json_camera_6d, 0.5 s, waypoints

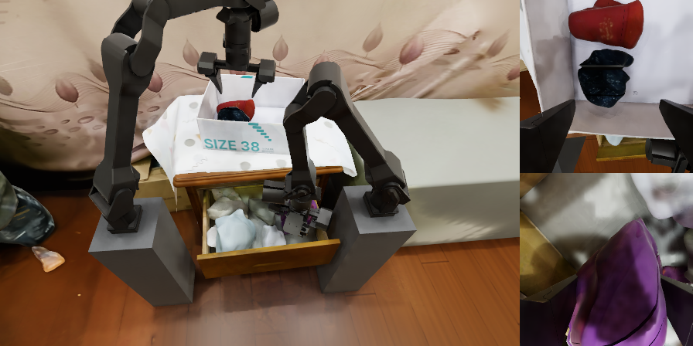R 125 145 837, 8 50 86, -91 -31 27, 65. L -61 -217 703, -8 58 81, 99 11 2, 80. Camera 810, 1 -64 -77
{"right": {"position": [0.125, 0.145, 0.837], "rotation": [-0.397, 0.810, -0.431, -0.914, -0.306, 0.267], "gripper": 0.065}, "left": {"position": [-0.061, -0.217, 0.703], "rotation": [0.081, -0.807, 0.585, 0.993, 0.115, 0.020], "gripper": 0.080}}

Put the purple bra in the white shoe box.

{"right": {"position": [0.119, 0.140, 0.808], "rotation": [-0.397, 0.810, -0.432, -0.914, -0.306, 0.266], "gripper": 0.060}, "left": {"position": [-0.061, -0.217, 0.703], "rotation": [0.082, -0.807, 0.585, 0.993, 0.115, 0.020], "gripper": 0.080}}
